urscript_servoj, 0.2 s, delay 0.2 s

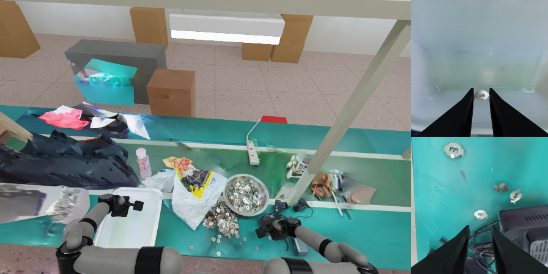R joints -50 72 -77 -106 -18 9 -52, 344 -301 46, -1 0 -100, 94 33 -1, 29. L joints -51 83 -66 -89 -1 -1 -57, 358 472 118, 0 0 -100, -100 -8 0, 20. Camera -82 54 1170, 70 3 -71, 7 -100 3
servoj([-0.8811, 1.2528, -1.3467, -1.8476, -0.3125, 0.1558, -0.9087]) # right
rq_move(172) # right
servoj([-0.8907, 1.4558, -1.1576, -1.5558, -0.0223, -0.0093, -0.9913]) # left
rq_move(197) # left

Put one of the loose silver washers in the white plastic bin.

servoj([-0.8420, 1.2239, -1.3411, -1.8360, -0.2819, 0.2569, -0.8753]) # right
rq_move(168) # right
servoj([-0.7837, 1.3587, -1.1380, -1.4559, -0.0713, -0.0209, -0.9032]) # left
rq_move(231) # left
